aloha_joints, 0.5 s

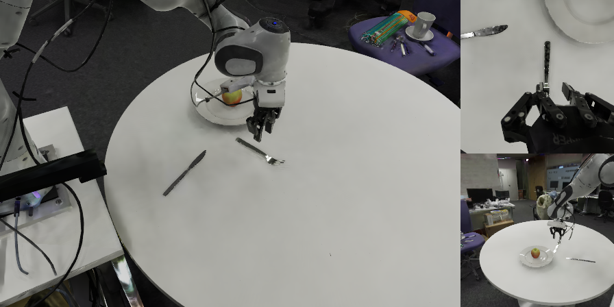R joints 6 38 -22 -103 20 138 44, 632 -158 82, 0 0 -100, 95 33 -1, 46. Camera 171 -817 852, 32 60 -73, 88 -47 0
[0.109, 0.669, -0.386, -1.798, 0.345, 2.402, 0.775, 0.52]

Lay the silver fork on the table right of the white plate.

[0.086, 0.785, -0.348, -1.791, 0.408, 2.505, 0.735, 0.42]
